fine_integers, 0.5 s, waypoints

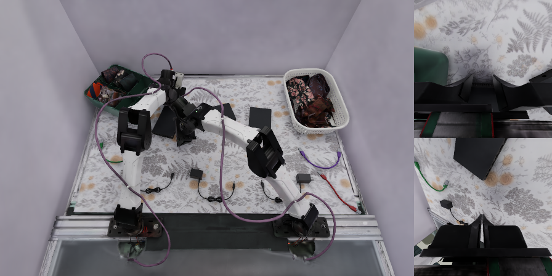R 320 155 80, 22 45 -87, 23 -89 -40, 0. L 573 197 19, 58 -12 -81, -26 -97 -5, 53. Camera -188 19 950, 52 2 -85, 0 -100 -2
32028,15513,7954,-26612,-2453,-3678,0,57319,19726,1927,29229,-4020,9651,5274

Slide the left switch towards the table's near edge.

32543,15146,7366,-26835,-2249,-3897,0,51416,22160,-308,30186,-2788,8179,5194
